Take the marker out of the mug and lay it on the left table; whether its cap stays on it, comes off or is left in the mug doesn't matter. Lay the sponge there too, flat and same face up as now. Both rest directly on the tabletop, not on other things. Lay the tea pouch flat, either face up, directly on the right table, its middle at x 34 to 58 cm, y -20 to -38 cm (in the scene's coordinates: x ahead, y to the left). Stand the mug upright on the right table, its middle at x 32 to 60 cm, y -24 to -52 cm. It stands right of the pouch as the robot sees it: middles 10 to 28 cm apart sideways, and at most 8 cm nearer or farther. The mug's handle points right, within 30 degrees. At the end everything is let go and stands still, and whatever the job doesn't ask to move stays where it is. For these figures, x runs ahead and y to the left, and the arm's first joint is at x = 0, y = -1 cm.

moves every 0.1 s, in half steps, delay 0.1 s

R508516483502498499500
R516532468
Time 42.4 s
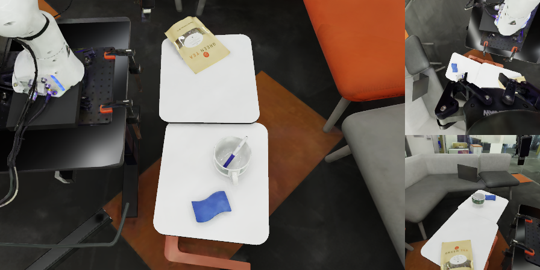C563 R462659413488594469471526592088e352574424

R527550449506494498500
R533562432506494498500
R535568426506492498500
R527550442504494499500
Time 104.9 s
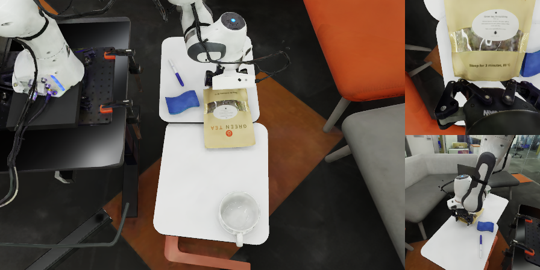C563 R520771434500600500400500495088e459611425

R506486434
R504486426500504500500
R505486422500504500500
R502488433
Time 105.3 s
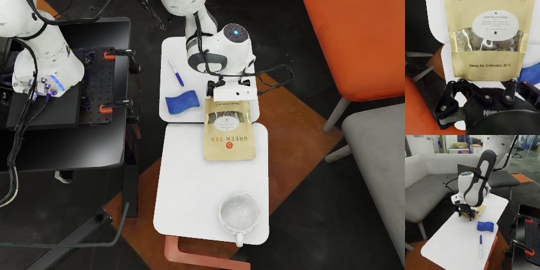C563 R521771424500600500400500498088e459611419

R502488427
R501488429498500501500
R500488434
R499488440
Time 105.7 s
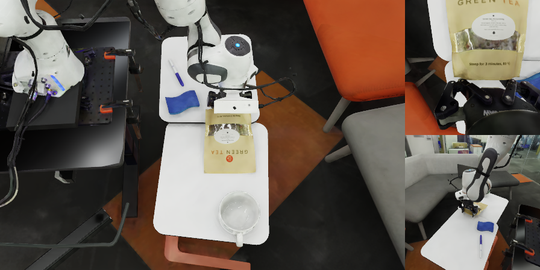C563 R522770413500600501400500500088e458611413

R500490450
R499490459
R500492471
R499492475
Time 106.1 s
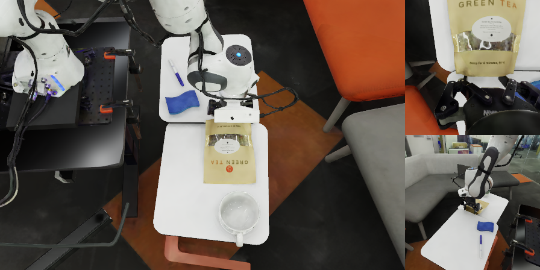C563 R522770404500600501400500501088e457611408

R500492479
R498494480
R498494478
R497494476
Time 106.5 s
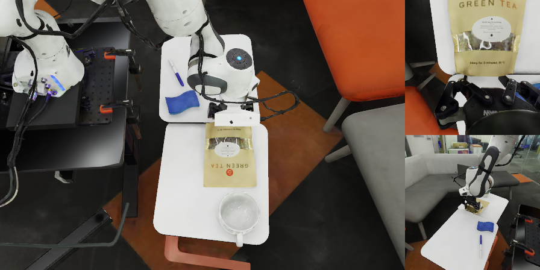C563 R522770401500600501400500501088e457611407

R500494477
R499494484
R499496490
R499496496
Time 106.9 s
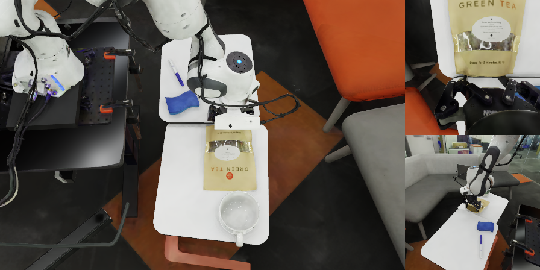C563 R522769398500600501400500501088e457611405

R499496498
R499496498
R499496496
R499496496
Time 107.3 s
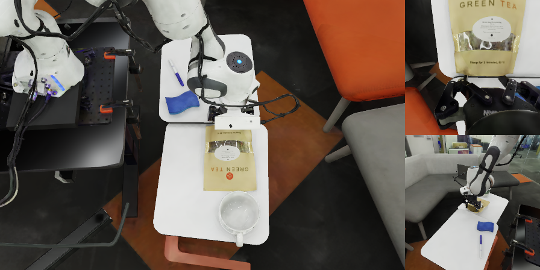C563 R522769398500600500400500500088e456611405

R499496496
R499496498
hold
hold
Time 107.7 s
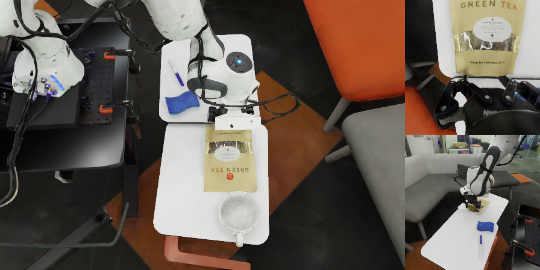C563 R522769398500600500400500498088e456611405

hold
hold
R499488519
R498480538
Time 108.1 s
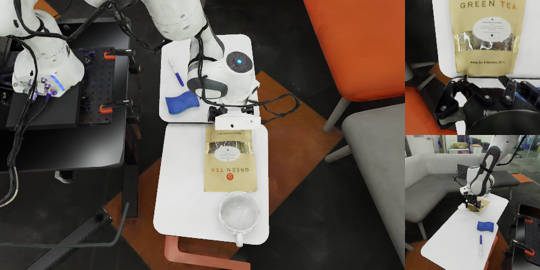C563 R522769398500600500400500499088e456611405

R497446540
R494414537
R489384526
R484366517
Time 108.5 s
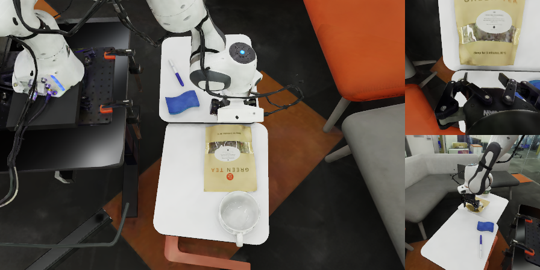C563 R524763403500600500400500499088e454607407

R479360512
R475360513
R472402512
R472442510
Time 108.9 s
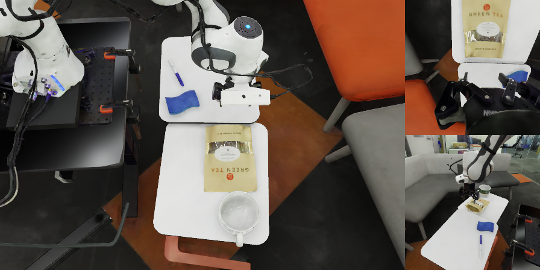C563 R525744404500600499400500499088e446595409

R474480510
R478500510
R484506509
R490504509
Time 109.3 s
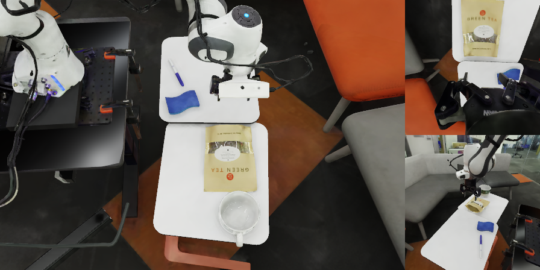C563 R523738404499600498400499498088e442590410

R494502508
R499500504
hold
R504496499
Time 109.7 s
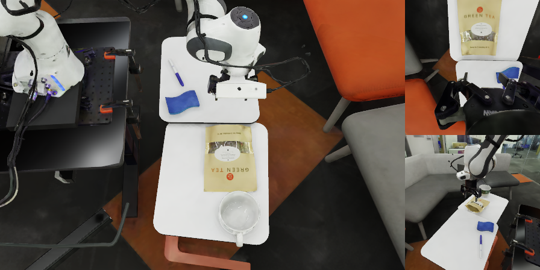C563 R521739405498600500400498500088e442590410

R504498499
hold
hold
hold
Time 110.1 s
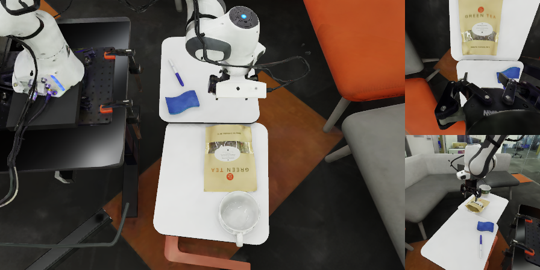C563 R522739405499600500400499500088e442590410

hold
hold
hold
hold
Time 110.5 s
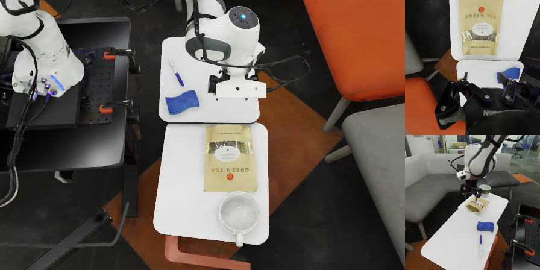C563 R522739405500600500400500499088e442590410

hold
hold
hold
hold
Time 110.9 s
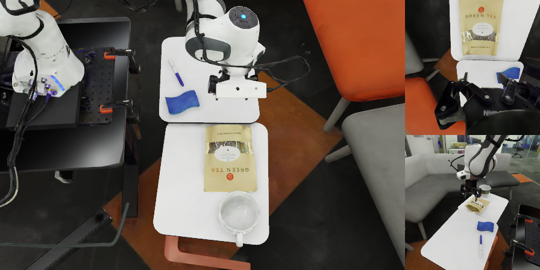C563 R522739405500600500400500499088e442590410

hold
hold
hold
hold
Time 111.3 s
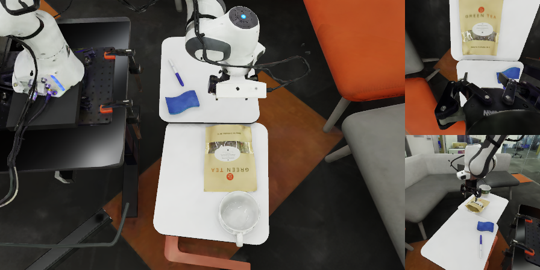C563 R522739405500600500400500499088e442590410

done
